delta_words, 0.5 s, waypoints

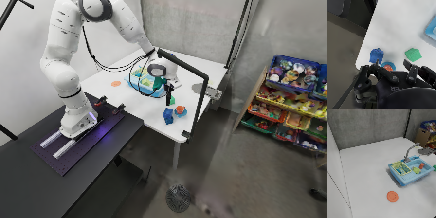R 32 704 770, -2 100 -2, 11 2 99, 87. Camera 848, 0 71 70, 100 1 0

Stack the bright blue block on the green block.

R left 7 up 33 near 58 tipaway 1 cw 15 tipright 2 open 1
